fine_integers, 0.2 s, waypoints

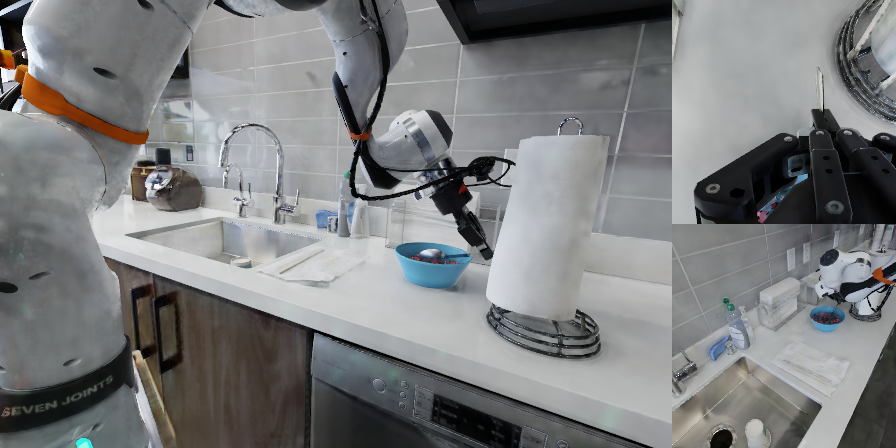R 700 -114 260, 25 -56 -79, -92 -40 -1, 3. Camera 19 -429 460, 62 75 -21, 78 -63 3
70033,-11397,25993,22397,-14800,7706,274

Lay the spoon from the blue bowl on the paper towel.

68417,-9772,32615,22394,-14653,7664,31
